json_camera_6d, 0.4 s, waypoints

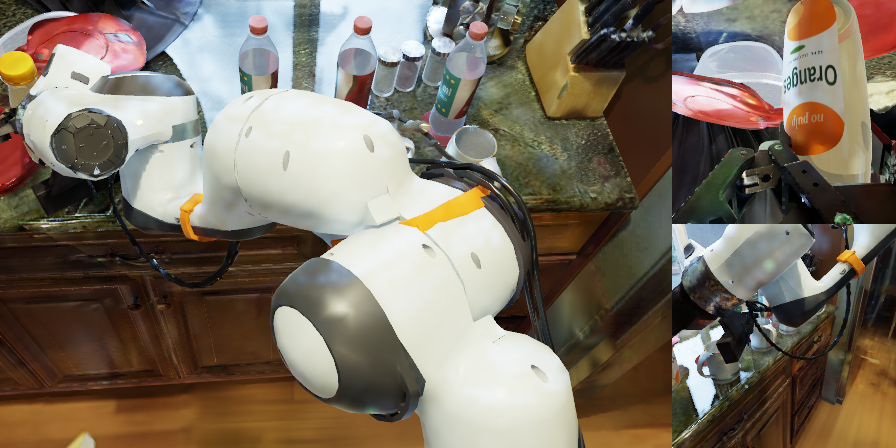R -425 -162 894, -55 -24 80, -79 45 -41, 55. Camera 1091, 9 -54 -84
{"arm": {"position": [-0.425, -0.162, 0.894], "rotation": [0.263, 0.858, 0.442, -0.792, 0.453, -0.409], "gripper": 0.055}}

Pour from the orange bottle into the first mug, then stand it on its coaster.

{"arm": {"position": [-0.417, -0.154, 0.899], "rotation": [0.293, 0.860, 0.419, -0.799, 0.460, -0.387], "gripper": 0.015}}
